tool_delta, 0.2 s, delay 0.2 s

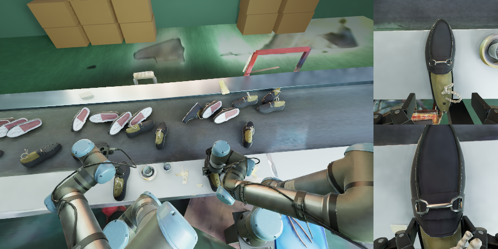R 132 929 356, 0 100 0, 100 0 8, 72. L -428 838 313, 0 100 0, 100 0 8, 87. Camera 978, -2 78 63, 100 3 0

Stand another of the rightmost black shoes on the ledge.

R500500513500500500460 L500500500500500500500
